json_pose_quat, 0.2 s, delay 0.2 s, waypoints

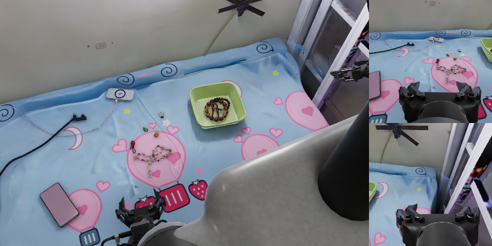R 400 -523 242, 70 -10 -71, -3 -99 11, 89. L 302 218 130, 81 -11 -57, -13 -99 1, 89. Camera -52 227 1041, 49 -21 -85, -39 -92 0
{"right": {"position": [0.400, -0.523, 0.242], "rotation": [0.055, 0.924, 0.005, 0.379], "gripper": 0.089}, "left": {"position": [0.302, 0.218, 0.130], "rotation": [0.036, 0.885, -0.054, 0.462], "gripper": 0.089}}

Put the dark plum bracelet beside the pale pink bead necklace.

{"right": {"position": [0.517, -0.524, 0.233], "rotation": [0.086, 0.935, -0.060, 0.338]}}
